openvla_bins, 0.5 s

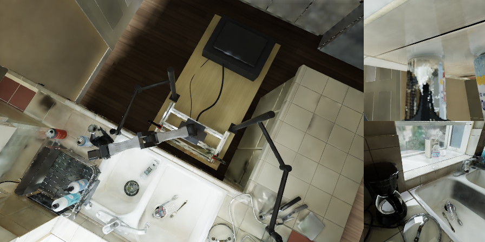R -545 60 1140, -47 -58 66, -84 52 -14, 53. Camera 1233, 0 -15 -99

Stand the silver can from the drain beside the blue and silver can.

128 128 128 128 128 128 164
